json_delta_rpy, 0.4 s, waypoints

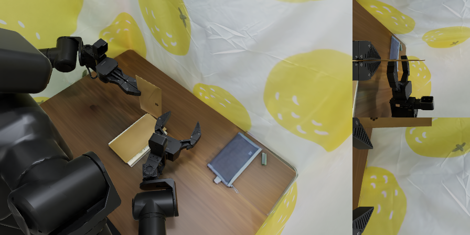R 422 -153 134, 95 32 -6, 32 -95 -2, 104. L 366 34 169, 17 -96 -24, -99 -17 -1, 2. Camera 57 -451 838, 40 38 -84, 68 -73 -1

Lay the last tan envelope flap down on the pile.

{"right": {"position": {"x": 35.1, "y": -25.0, "z": -0.4}, "rotation": {"roll": -8.3, "pitch": 22.5, "yaw": -3.3}, "grip": 0.30}, "left": {"position": {"x": -32.9, "y": -8.2, "z": -4.0}, "rotation": {"roll": 15.2, "pitch": -25.8, "yaw": -17.1}, "grip": 0.00}}
